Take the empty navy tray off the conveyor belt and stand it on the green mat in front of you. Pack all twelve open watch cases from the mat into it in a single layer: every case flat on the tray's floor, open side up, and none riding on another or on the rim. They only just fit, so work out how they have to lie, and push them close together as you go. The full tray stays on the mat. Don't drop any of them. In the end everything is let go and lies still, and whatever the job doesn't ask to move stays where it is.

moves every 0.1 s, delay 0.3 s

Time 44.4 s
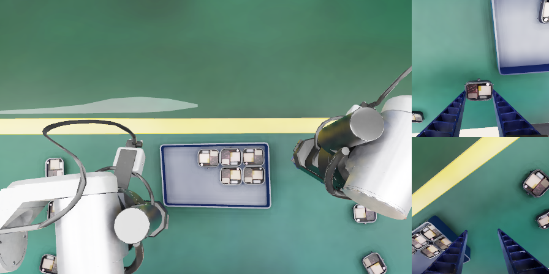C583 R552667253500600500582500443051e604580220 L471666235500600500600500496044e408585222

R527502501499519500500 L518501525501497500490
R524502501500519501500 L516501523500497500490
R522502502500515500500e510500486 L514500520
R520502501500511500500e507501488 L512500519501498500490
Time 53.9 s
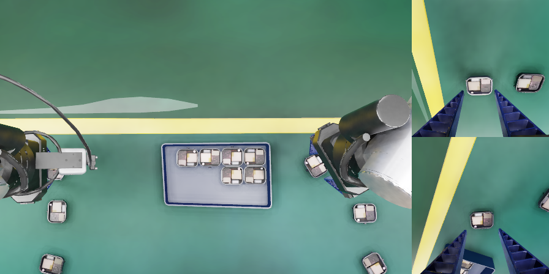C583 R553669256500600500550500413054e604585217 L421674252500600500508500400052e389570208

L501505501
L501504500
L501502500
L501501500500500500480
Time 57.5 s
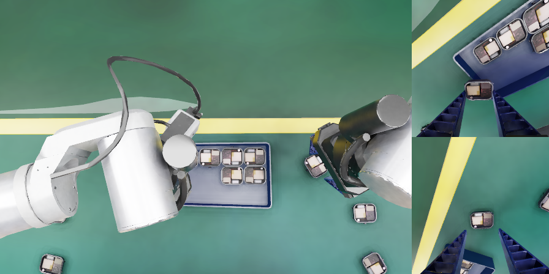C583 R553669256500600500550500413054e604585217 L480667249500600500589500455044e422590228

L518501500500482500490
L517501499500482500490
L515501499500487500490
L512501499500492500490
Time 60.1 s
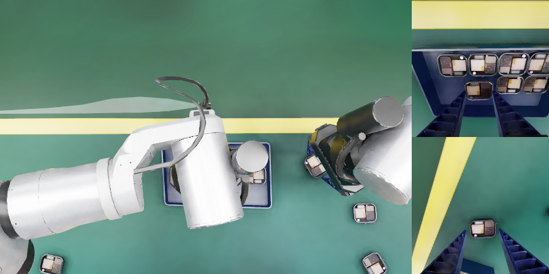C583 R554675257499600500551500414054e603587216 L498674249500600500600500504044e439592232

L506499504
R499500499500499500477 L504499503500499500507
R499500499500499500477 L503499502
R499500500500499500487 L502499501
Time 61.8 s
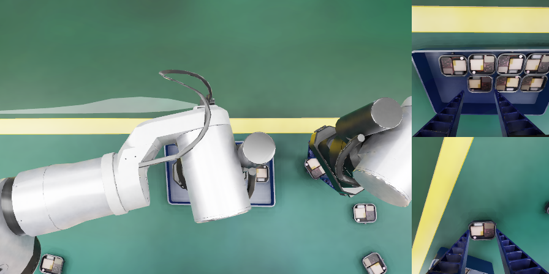C583 R553671255499600499555499417044e603586217 L499669250500600500600500502051e437590232

R477495490500487500490 L464499490500512500500
R486496493500491500490 L478500492500508500500
R487498495500492500490 L478501492500508500500
R486501494500489499490 L471502491500511500500
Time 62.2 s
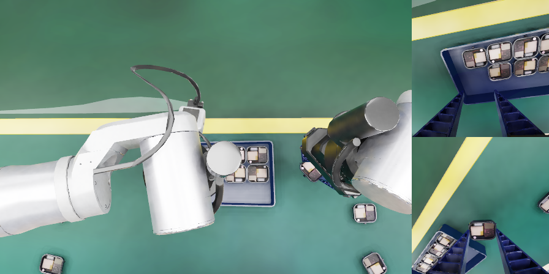C583 R547665253500600499570500429044e602583220 L486665248500600500598500482051e427587231

R481501492500487500490 L462503490499512501500
R489500495501492500490 L478502492499508500500
R489500496501491500490 L477502492500508500500
R486501494500488499490 L471502491500512500500
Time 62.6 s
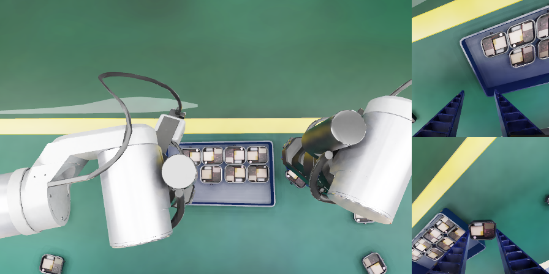C583 R540665251499600499580500440044e598585223 L475666245500600500595500468051e416584228

R484501493500487500490 L464503490500512501500
R486502494500485500490 L467502490500514500505
R485502494500484500490 L465503490500516500505
R488501496500488499490 L474502492500512501500
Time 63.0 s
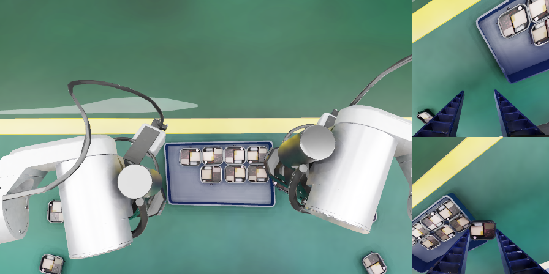C583 R534665248499600500590500456044e593586225 L462667241501600500588500452051e405580222

R490501496500488499490 L474502491499513501500
R488501495501486500490 L471502491499518500500
R487502495501487500490 L466503491500518501500
R487501495500489500490 L471502491500518500500
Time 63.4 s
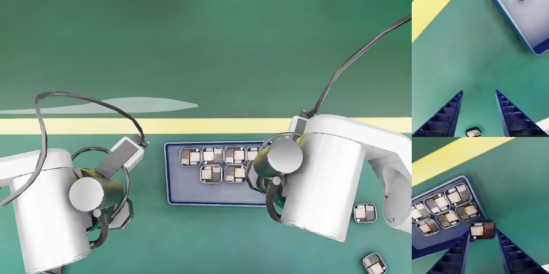C583 R528666246500600499596500472044e589587228 L452667239501600500577500436055e397575217

R489501495500491499490 L474502491499519500500
R491501496500492499490 L476502492499519500500
R492501497500492500490 L479502492500519500500e489492485
R493501498500493500490 L480502493500518501500e490493486
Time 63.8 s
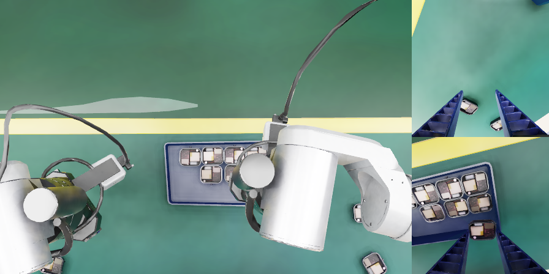C583 R523666243499600500599501488044e585588230 L440668236500600500556500417055e391569210

R493501498500495499490 L483501495500518500500
R494501498500495499490e493495506 L484501496500519500500
R498501500501497500490e497494505 L485501495499517500500
L488501495499514500500
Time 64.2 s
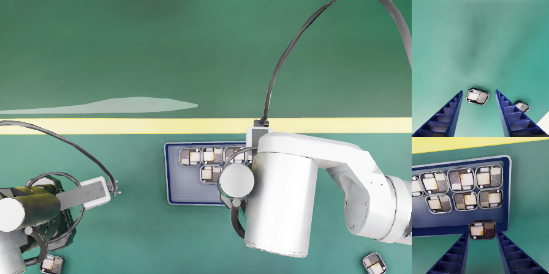C583 R519667241499600499600501498044e581588231 L432668234500600500530500405055e387565205

R502500502 L492501497500508501500
L493501497500504501500
L493501497500504500500
L492501497500504500500
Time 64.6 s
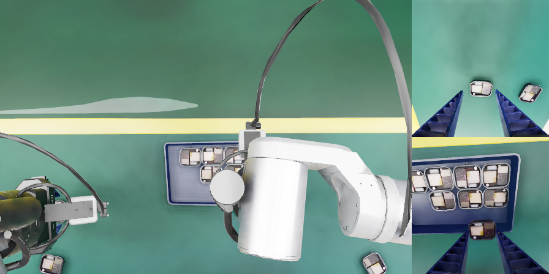C583 R518667241499600500600501501044e580587232 L427669232500600500509500400055e385561202

L492501497500504500500
L492501497500504500500
L494501497
L497501498
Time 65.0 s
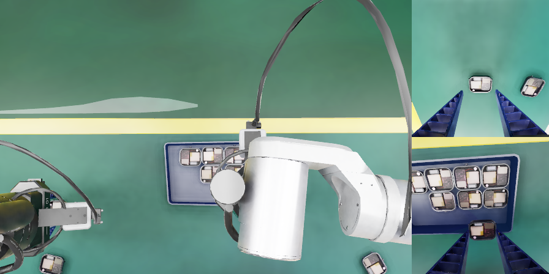C583 R518667241500600500600500501044e580587232 L425669232500600500504500400055e384560201

hold
hold
hold
R504501502 L499507500
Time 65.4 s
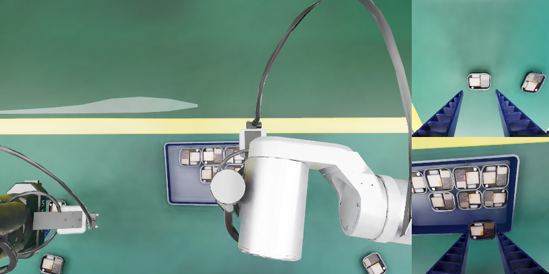C583 R518667241500600500600500501044e581587232 L423669231500600500502500400055e384560200

R508503505 L500514501
R506506503 L501515500
R502508500 L500513499
R501509497 L500510499
R501510496 L500507499
R500509497 L500504500
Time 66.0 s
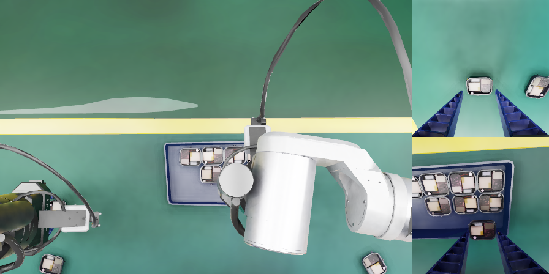C583 R520669243499600501600501501044e582587232 L423674231500600501502501400055e384562201

R500508497 L500502500
R500508497 L501501500499499500478
R500509497 L501501500499499500478
R500509498 L501500501500500500487
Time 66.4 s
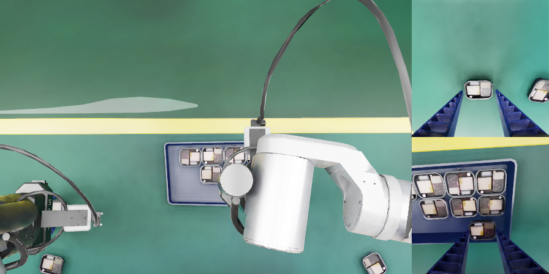C583 R520672243499600501600501501044e581588231 L423676231500600500502500400055e385564201

R500505498499500499506 L500500501500500500489
R501501498 L500500501500500500489
R500500498499500500514 L501500500500500500489
R500500498 L501500500
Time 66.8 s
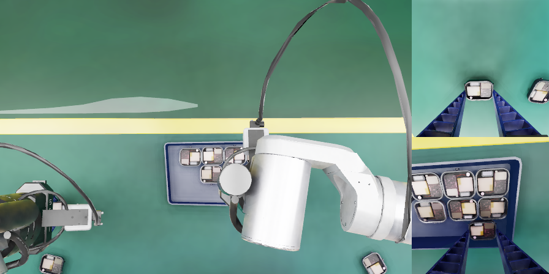C583 R520674243500600501600500501044e581589230 L423676231500600500502500400044e385564201

R501500499500500500496
R500500499500500500490
R500500498499500500495
hold
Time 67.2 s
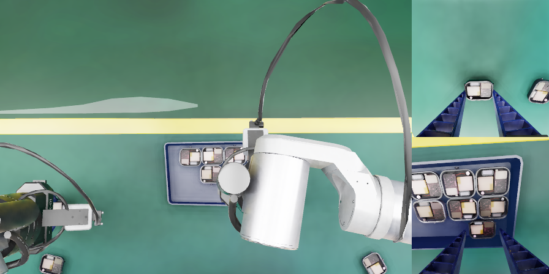C583 R520674242500600500600500501052e581589230 L423676231500600500502500400044e385564201

hold
R500493500 L500492500
R500485500 L500485500
R507478500 L501475502500493500490
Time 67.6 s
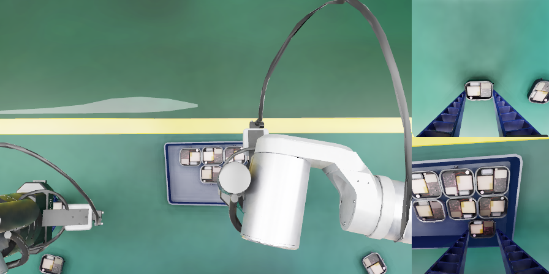C583 R520674242500600500600500501046e581589231 L423676231500600500502500400044e385563201

R515476499 L504469502500487500490
R525485497 L517478507501487500490
R530494496501499500500 L529489510501488500490
R534500493 L537494510500489499490
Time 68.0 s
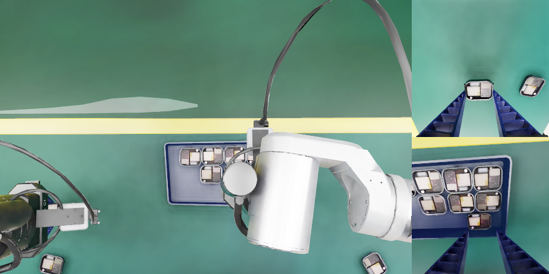C583 R524667242500600499600500501046e585586230 L424667231500600499513499401044e385561202

R521499495 L523496507500493500490
R519500496500499500505 L523500508501493500490
R522501496500499501505 L528502509500489500490
R528502495 L536502511500488500490
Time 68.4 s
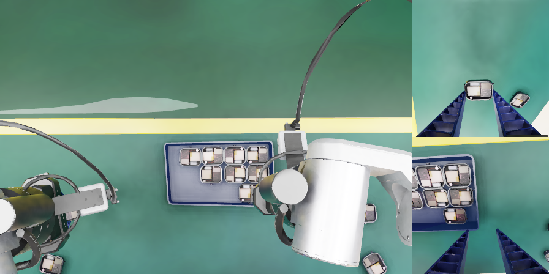C583 R536666240501600500600499501046e596582226 L436664234500600499528499404044e388564208

R517501496 L521501508500492500490e513518511
R517501496e514498487 L522501508501492500490e514518510
R523501495 L527503509500486501490
R524502495500499500500 L531502509500488499490
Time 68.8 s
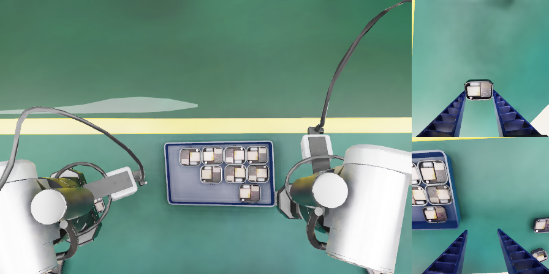C583 R545666239500600500600500502051e604579221 L448665237500600500543500410044e396573216

R522502496 L527501510500486500490
R525502496 L530502509500483500490
R518501496 L523501507500489500490
R515500496 L519501507500488500490
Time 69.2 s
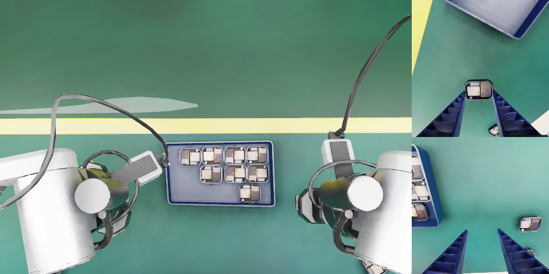C583 R554667237500600500600500504051e609577216 L458666240500600499559500419044e402578220

R518501496 L523502509501483500490
R523502496 L527502509501481500490
R520501496 L524502508500481500490
R518501497 L522501508500481500490
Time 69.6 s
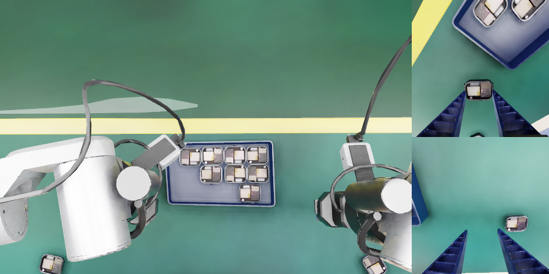C583 R562668236500600500600500503051e614573211 L469666243500600500575500433044e411583225

R516501497 L520501507500480500490
R514501497 L518501507500480500490
R514501498 L515502506500481500490
R513501498 L514501505500481500490
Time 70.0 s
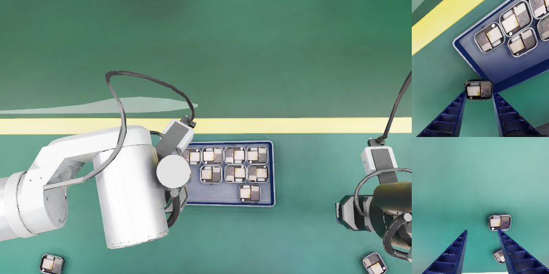C583 R570668235500600500600500504051e618569207 L478667246500600500591500458044e419588227

R511500498 L512501504500482500490
R507500499 L507501503500489500490
R506500500500499500500 L505502502500491500490e505497504
R506501500 L505502502500489500490e505496505
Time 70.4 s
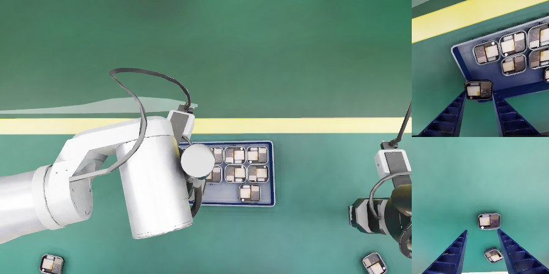C583 R575669234500600500600500504051e620566205 L485667248500600500599500484044e424590229

R507501499e502501495 L506501503500490501490
R504500499 L506501502499493500490
R502500500 L507501502500495500490
L505501502500496500490
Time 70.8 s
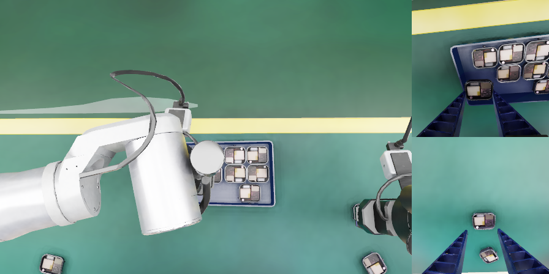C583 R577669234500600500600500505051e620565203 L487667249500600500600500498044e427590230

L503500501
Le500495503
Le500495503
L498501501
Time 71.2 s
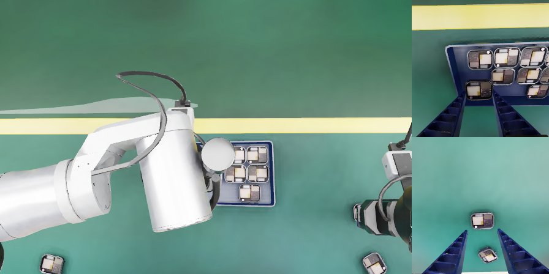C583 R577669234500600500600500505051e621565202 L489668249500600500600500503044e429590230

hold
hold
hold
hold
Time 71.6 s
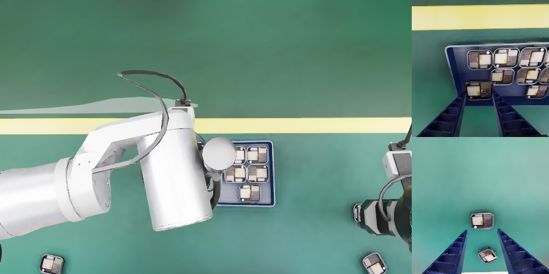C583 R577669234500600500600500504051e620566203 L489668249500600500600500503044e429590231

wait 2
R500507500 L499506499
R500514500 L498513498500501500490
R499515498 L498515497
R499513498 L500513498
R499510499 L501509499
R500508498 L500508499
R500505498 L503504501
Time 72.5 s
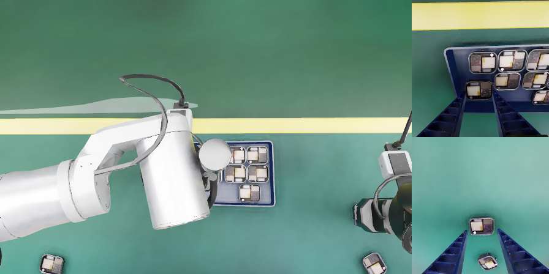C583 R577674234500600500600500504051e620568203 L489672249500600500600500503044e429591230

R499502499 L505501503
L506500505
R499501499 L507499505
L506499504
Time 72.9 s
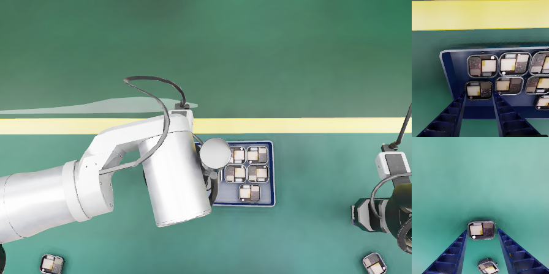C583 R578676234500600500600500504051e619570203 L489674249500600500600500503044e430592230

R499501499499499500480 L504499502500500500508
R499500500500499500480 L503499501
R500499500500500500488 L502499501
R500500499500500500488
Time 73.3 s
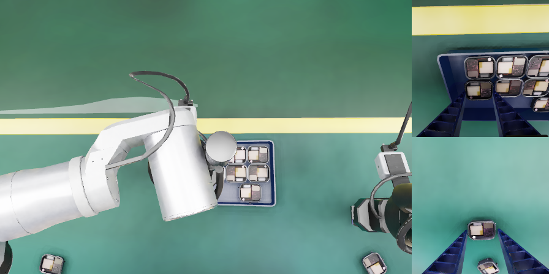C583 R577676234500600500600500505044e619570203 L490674251499600499600501503044e432592230

R500500500500500500488 L502499500501501499514
hold
hold
L500500499500500500496
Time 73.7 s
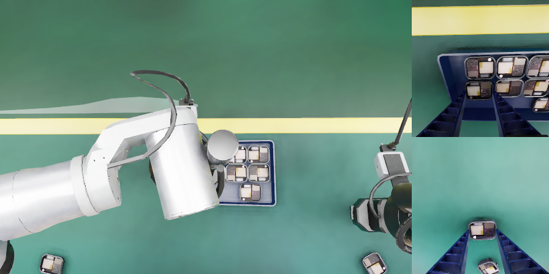C583 R577676234500600500600500505044e619570203 L490674251500600500600500502049e432592230

hold
hold
hold
hold
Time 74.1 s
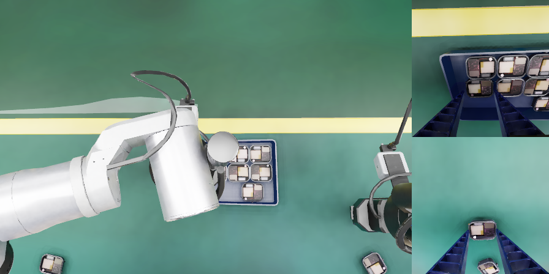C583 R577676234500600500600500505044e619570203 L491674251500600500600500502048e432592230

R500492500 L499493501
R500485500 L499485501
R498475503 L493480496
R495469503 L486478491500502500500
R482478505 L477487485
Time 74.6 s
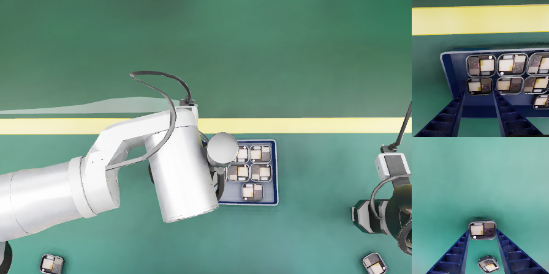C583 R577673233500600499600500505044e620568203 L490671251500600500600500502048e430591230

R470489506 L472495481500503500500
R462494506 L469499478500503500500
R476496505 L481500485
R476499504 L481501485499502500504
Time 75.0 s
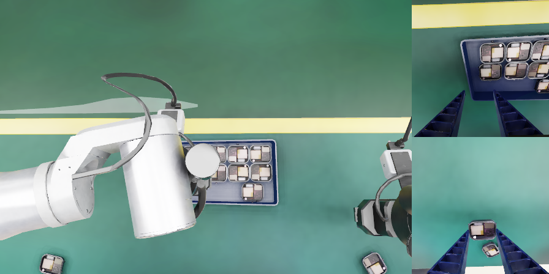C583 R571665234500600499600500504044e619566205 L482666246500600500600500500048e422588229

R470501504 L475501482499503500500e475491489
R463502505500500500490 L469502478500503501500
R477502504e484518511 L481502484
R479502504e485517509 L481502484499502500500
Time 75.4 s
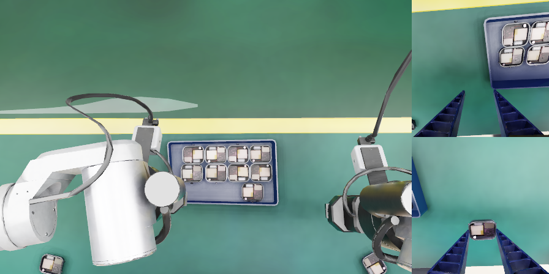C583 R557664236500600500600500504044e612574213 L470666238500600500600500496051e411586223

R474502505 L475502482500503499500
R468501506 L468503479500503500500
R483501504 L482502485
R483501504500501500490 L482501486499502500500
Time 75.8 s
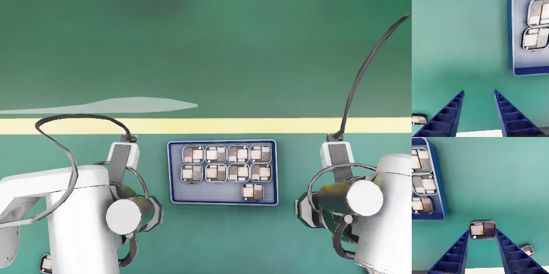C583 R546665237500600500600500504044e605581218 L461667231500600501600500493051e402582217

R475502505 L476501483500503500500
R474502504 L475502483
R477502504 L477502481499502500505
R474502505 L473502480499503500505
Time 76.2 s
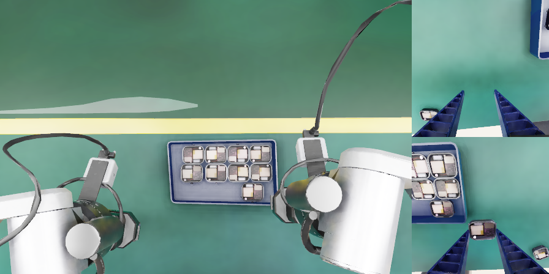C583 R536665238499600500600501503044e597585223 L452667225500600501600500490051e393577210

R482501504 L481502486
R485502504 L484501487500502500500e490493484
R480502504 L480501486e488488479
R475501504 L476502482499502501500
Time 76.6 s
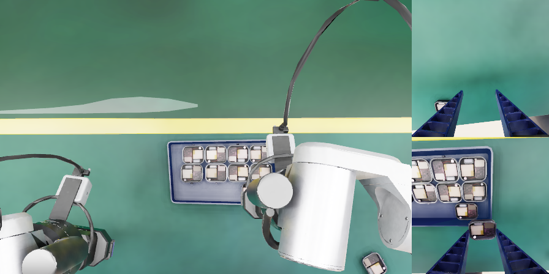C583 R527666239499600500600501504044e588589227 L443668219500600500599500487055e387571202

R480502504500501499490e480497512 L480501485
R482502503e482495511 L481501486500502500500
R483501504 L482501487
R484502503 L484502487
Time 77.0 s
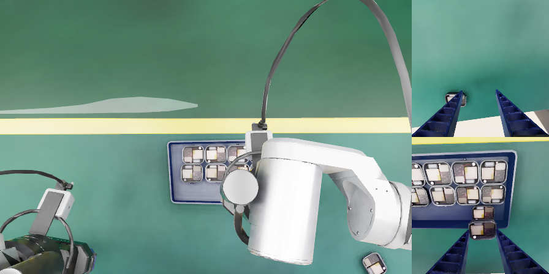C583 R519666240500600499600500503044e581590230 L436668214500600500599500485055e383567196

R486502503 L486501489499501500500
R488501502 L487501490
R490501503 L489501491499501500500
R494501502 L493501494
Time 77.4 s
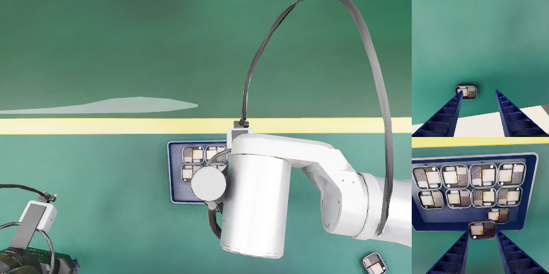C583 R512667241500600499600500503044e575589233 L429668210500600500599500483055e381560191

R496501502e495494505 L494501496
R495501502e495493505 L493501496500501501500
R495500503 L492501495
R496500501 L494500494
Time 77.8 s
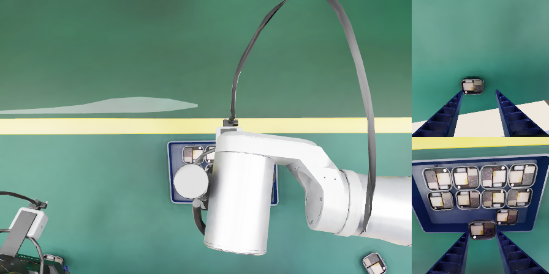C583 R509667241500600499600500503044e571589234 L426669207501600500598499482055e380557189

L494500494
L495501496
L497501498
L498501499
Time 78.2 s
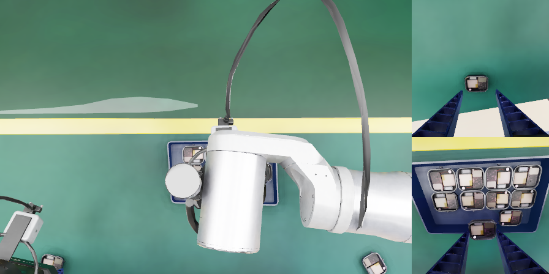C583 R507667242500600499600500503044e570588235 L424669206500600500598500482055e380555188

L498500499
L498500499
hold
hold
hold
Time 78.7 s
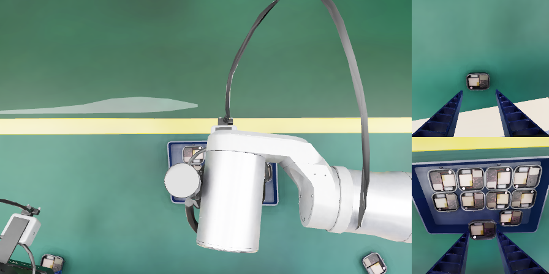C583 R507667242500600499600500503044e570588235 L423669205500600500598500481055e380555188

R504502501500501500490 L499507500
R508503503 L498515499
R507506502 L500516499
R502508500 L500513499
R500509498 L501509500
R500509497 L501507499
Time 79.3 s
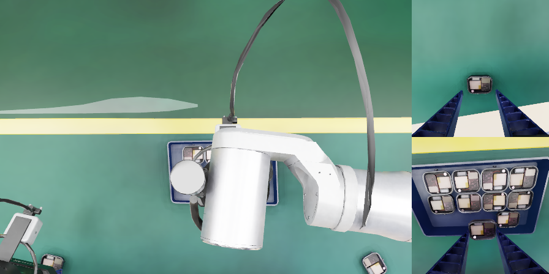C583 R509668243500600500600500502044e571588235 L422673205499600500598501481055e380558188

R500508498 L501504500
R500507499
R500507500 L501500500500500499477
R500508500 L502500500500500499477
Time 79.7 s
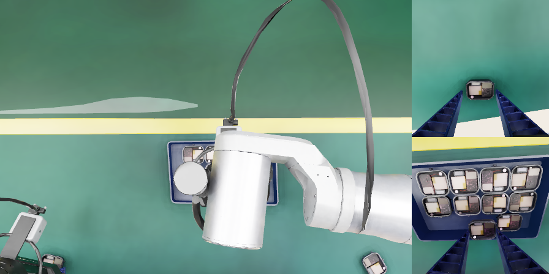C583 R509672242500600500600500501044e571589234 L422676205499600500598501482055e380560188

R504504499 L500500500500500500487
R508501499 L500500500500500500489
R510500500 L501500500500500500489
R508500499 L501500500500500500489
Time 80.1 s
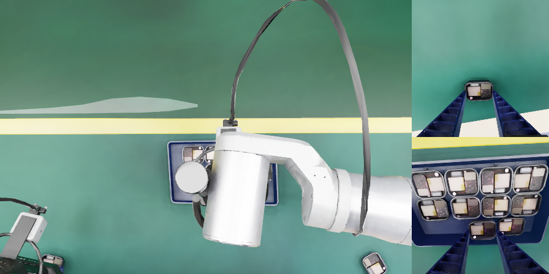C583 R510674242500600499600500501044e571590233 L422676205500600500598500481044e380560188

R505499499
R505499499
R506500500
R505500500
